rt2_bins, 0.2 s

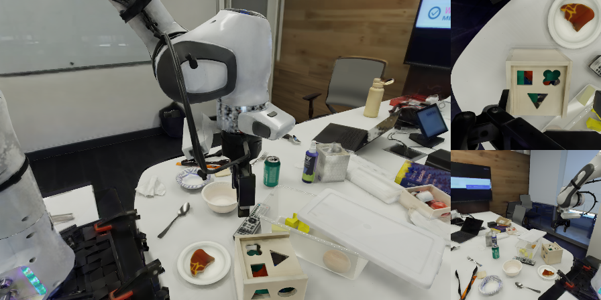R 390 -148 307, 0 0 -100, 42 91 0, 88. Camera 137 -514 651, 46 76 -45, 86 -51 0

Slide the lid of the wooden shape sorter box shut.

1 128 128 128 128 128 128 0
